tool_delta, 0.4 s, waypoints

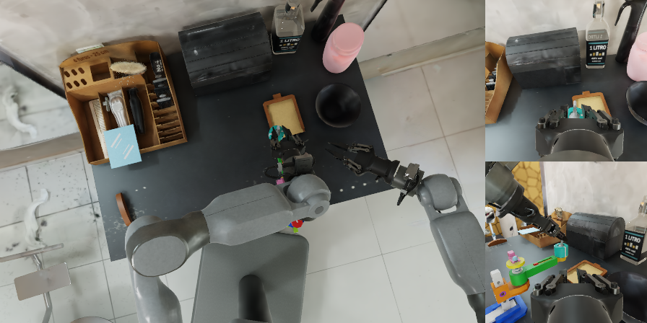R 263 998 162, -84 34 43, 46 -1 89, 21. L 110 989 214, -18 67 72, 98 8 17, 29. Camera 1150, 1 99 12, 100 -1 0

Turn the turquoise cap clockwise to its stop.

R500500500500500500500 L500500502501500500471
